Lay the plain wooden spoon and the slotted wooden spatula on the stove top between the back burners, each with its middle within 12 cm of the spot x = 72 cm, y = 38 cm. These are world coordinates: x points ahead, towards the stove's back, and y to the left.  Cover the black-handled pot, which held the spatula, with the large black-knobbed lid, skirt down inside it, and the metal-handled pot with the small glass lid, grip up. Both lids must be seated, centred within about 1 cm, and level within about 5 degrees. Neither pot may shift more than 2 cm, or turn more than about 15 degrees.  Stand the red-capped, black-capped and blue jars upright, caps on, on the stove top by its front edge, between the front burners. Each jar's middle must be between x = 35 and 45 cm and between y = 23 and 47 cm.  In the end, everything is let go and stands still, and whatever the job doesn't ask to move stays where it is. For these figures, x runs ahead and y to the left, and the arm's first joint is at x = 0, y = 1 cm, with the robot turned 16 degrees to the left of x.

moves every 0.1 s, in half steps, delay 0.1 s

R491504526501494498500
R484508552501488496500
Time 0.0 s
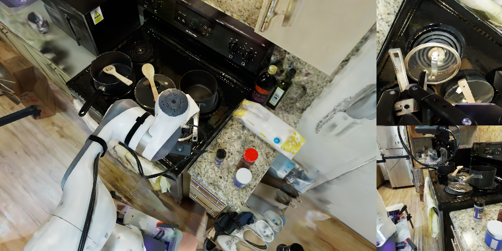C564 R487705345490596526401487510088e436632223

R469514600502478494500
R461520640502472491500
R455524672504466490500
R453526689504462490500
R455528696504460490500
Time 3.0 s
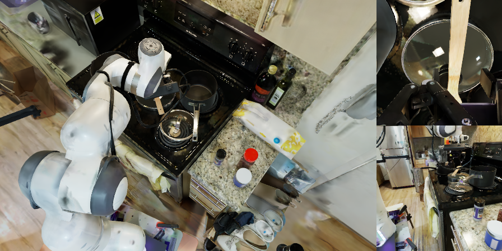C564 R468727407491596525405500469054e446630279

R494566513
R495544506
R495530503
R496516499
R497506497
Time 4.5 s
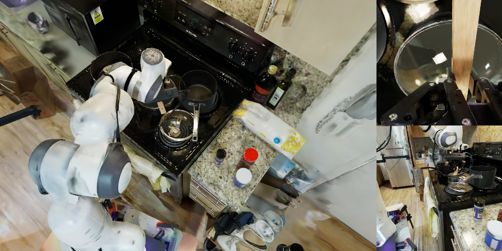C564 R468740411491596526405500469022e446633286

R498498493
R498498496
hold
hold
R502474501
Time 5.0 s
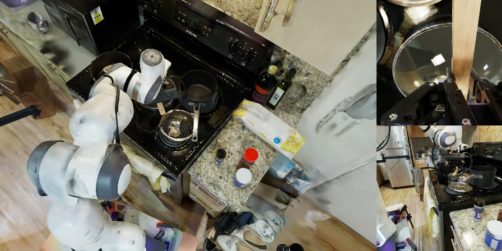C564 R467740409491596525405500469022e446633285

R502450501
R502438501
R503434500
R503452497
R504472498493500499490
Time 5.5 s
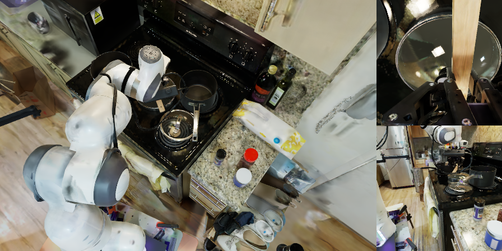C564 R467732410491595528405500468022e446631282

R507488498493502499490
R508496499491502498490
R508498499491502498490
R508498499491502498490
R510498504494502498490
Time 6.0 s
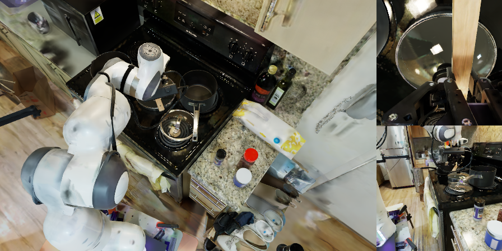C564 R466730409490596527405500468022e446631281

R508498507
R505502507
R502506507
R500506506
R500506503
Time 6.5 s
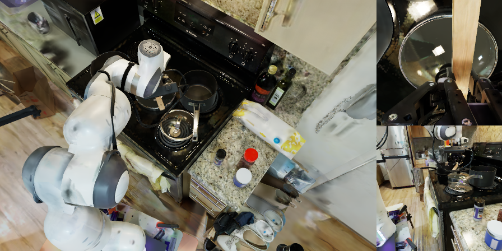C564 R467729409491596526405500469022e446631281

hold
hold
hold
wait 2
R497482521
R496466541
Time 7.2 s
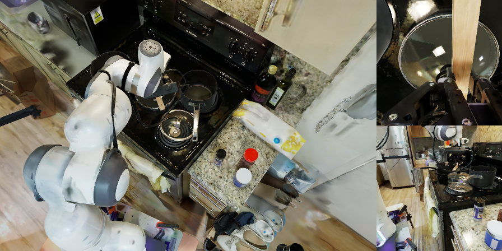C564 R467730410492596525405500469022e446632283

R493472566500526503490
R492490583499550507490
R491518606498570511490
R489538626497580513490
R492552647500586513490
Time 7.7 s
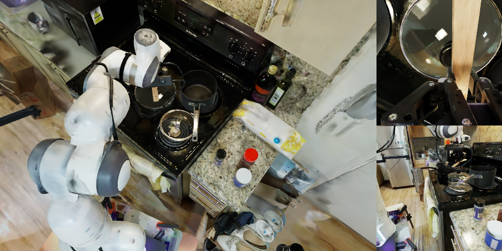C564 R465726421494596528400496492022e445635289

R493558661500588513490
R495564665501588511490
R496566661501588511490
R499568642499584510490
R501568625499580510490
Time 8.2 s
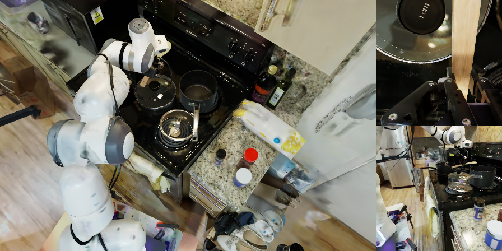C564 R463735446502596529412488546022e443649310

R501580606499554507490
R503594592500532503490
R503588566499514502490
R505578544500506503490
R506558526
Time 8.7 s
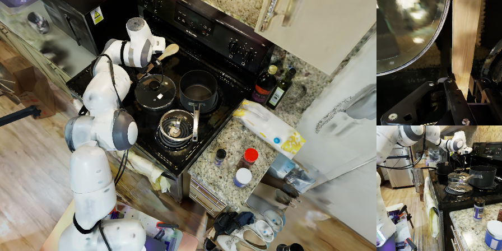C564 R462750461508596527428487568022e440668325

R508540515
R508520512502504507490
R508510509503504505490
R506506511503502505490
R506504508502502507490
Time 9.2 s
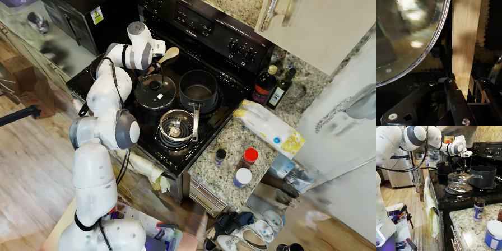C564 R462756463509596526428488569022e440674328

R506506508502502507520
R506508505502502507520
R505508504502502507520
R500506503500500506512
R496504505
